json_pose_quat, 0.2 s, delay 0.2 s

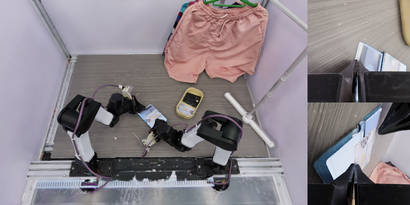R 239 -16 23, 63 55 -54, 41 36 84, 3. L 332 60 23, 59 -71 -40, -42 -68 59, 0. Camera -175 -11 949, 50 1 -87, -1 -100 -2
{"right": {"position": [0.239, -0.016, 0.023], "rotation": [0.199, 0.361, 0.801, 0.435], "gripper": 0.003}, "left": {"position": [0.332, 0.060, 0.023], "rotation": [0.391, 0.832, -0.074, 0.387], "gripper": 0.000}}

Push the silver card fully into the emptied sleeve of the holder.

{"right": {"position": [0.239, -0.012, 0.023], "rotation": [0.174, 0.372, 0.829, 0.380], "gripper": 0.000}, "left": {"position": [0.325, 0.064, 0.010], "rotation": [0.379, 0.844, -0.073, 0.372]}}
